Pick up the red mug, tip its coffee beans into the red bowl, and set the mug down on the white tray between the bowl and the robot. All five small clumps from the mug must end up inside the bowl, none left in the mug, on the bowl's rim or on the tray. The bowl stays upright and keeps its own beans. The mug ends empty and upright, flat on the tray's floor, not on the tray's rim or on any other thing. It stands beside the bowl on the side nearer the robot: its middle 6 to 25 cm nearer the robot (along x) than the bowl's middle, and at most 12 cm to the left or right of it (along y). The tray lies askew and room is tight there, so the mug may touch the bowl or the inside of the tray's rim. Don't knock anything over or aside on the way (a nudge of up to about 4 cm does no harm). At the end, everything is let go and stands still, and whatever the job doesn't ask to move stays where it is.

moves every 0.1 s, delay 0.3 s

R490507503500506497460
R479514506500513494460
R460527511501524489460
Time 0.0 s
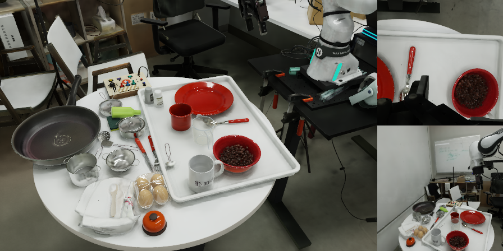C539 R553604495529594484527476407088e640503545

R444536514501533485468
R433543514500538481477
R427548513500540480486
R425550510501540479500
R426550508501540479500
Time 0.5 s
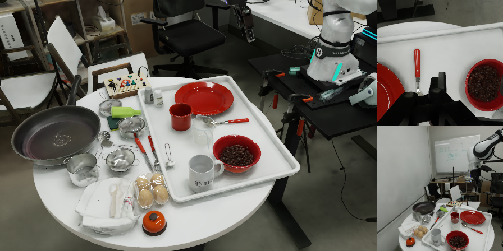C539 R545611499533592479504476403053e630504542

R427550506501540479500
R429549505501540479500
R430548504501539479500
R432548504500539478500
R432548503499538479500
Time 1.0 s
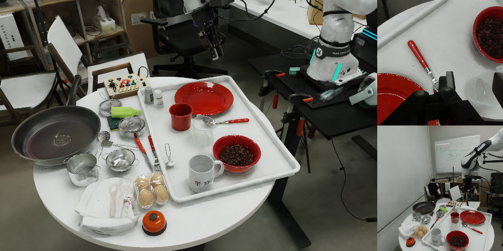C539 R522630504538584461452482414043e600514537

R433550503499538479500
R433551502499538479500
R434552501499538479500
R441546499499533481500
R448540499499529484500
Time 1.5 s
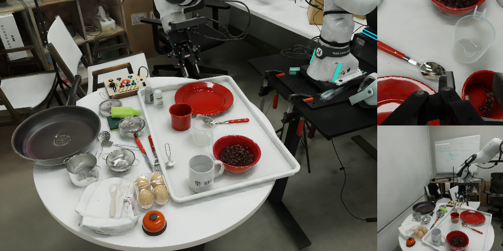C539 R500650507532577444414498449043e578532536

R459528497499521488500
R468518497498516491500
R477507497498510494500
R484500497498506496500
R489496497498503498500
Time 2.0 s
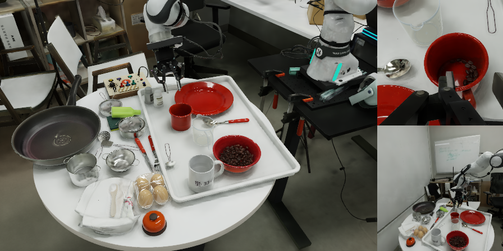C539 R483667507523572435403516483043e565551538

R492494497498502498500
R494494497497502498500
R496494497497502498500
R497496498497501498500
R498497499
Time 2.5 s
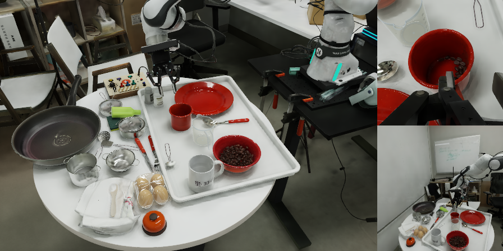C539 R479669507521572434402518489043e563555539

hold
hold
hold
hold
hold
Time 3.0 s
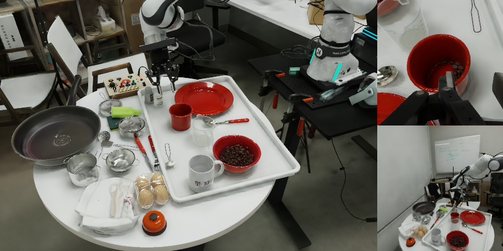C539 R478668506522570432403520489043e563556540

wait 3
R502511492
R504522482
R507536470
R509547462
R508546465503501502500
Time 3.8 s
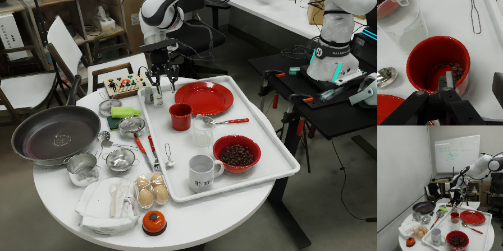C539 R479668505522569431403520489043e563557539

R507539470503500502500
R503526482503500503500
R500515491502500503500
R497507498502500503500
R496504501502500503500
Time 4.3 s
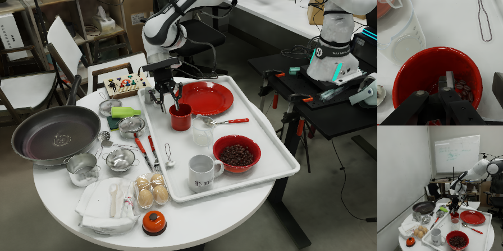C539 R483681493523568431403522489043e561563535

R496504502502500503494
R497504502502500503494
R497505502502500503484
R497505502502500503489
R499504501501500502465
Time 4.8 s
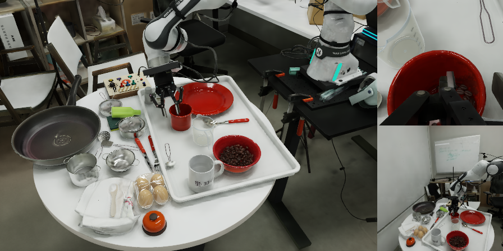C539 R483683491523569431403522489040e561564534

R501504500501500502474
R502503499501499501475
R502502499501499501484
R503502500501499500489
R502502500501500500489
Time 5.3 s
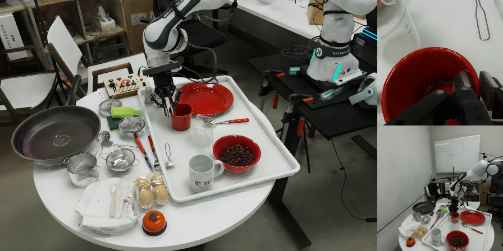C539 R482684491522570432403520490014e561564534

R502502500500500500489
R502502500
R502502500
R502502500
R502502500
R503490500
R503478500
R506454496505498501490
R509431493509496501490
R516424488517491502490
R523427485525486503490
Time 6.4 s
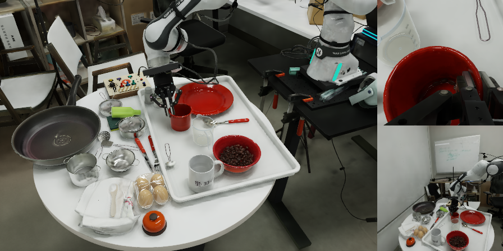C539 R482683491521570432403520490011e562563532

R531442481529482504490
R534457479530480505490
R536471479529478507490
R534480481527477508490
R534486481526477510490
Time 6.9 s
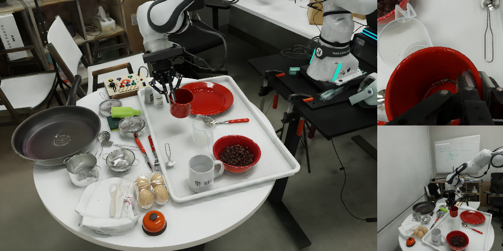C539 R485663484526584452404517478011e570547523

R533489481525477512490
R535491478524477514490
R536492475523477516490
R540494470523479518490
R542496467523480521490
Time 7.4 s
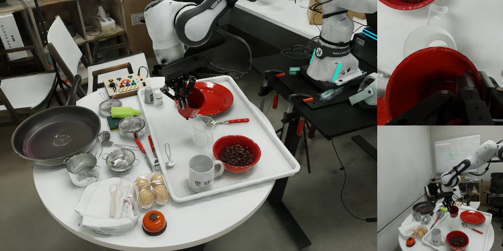C539 R496659471522597490413515453011e582539508

R539497469520485520490
R536497472517489519490
R525495483513495515490
R514493493510498512490
R503491502506500508490
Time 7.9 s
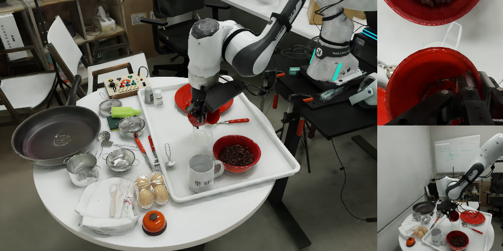C539 R511661455498598519425511434011e598535494

R495491507504501505490
R492491509502501503490
R493491508502501502490
R494492506
R496492505
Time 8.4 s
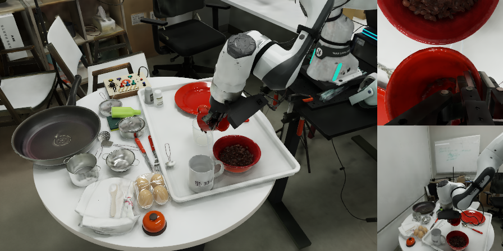C539 R518662450487595527427510432011e606534488

R497493503
R498493502
R500495502
R502497501
R503499501
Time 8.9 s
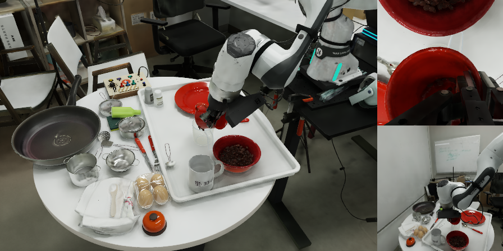C539 R516661451485595529427509433011e606534489

R504500500
R504501500
R503501500
hold
hold
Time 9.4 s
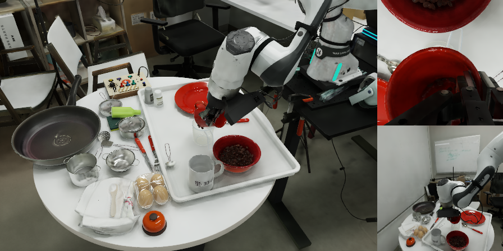C539 R516660452485595529426509433011e606533490

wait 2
R501501499503500504490
R503503498506500508490
R507506494511500515490
R510509491515500520490
R510512488517499523490
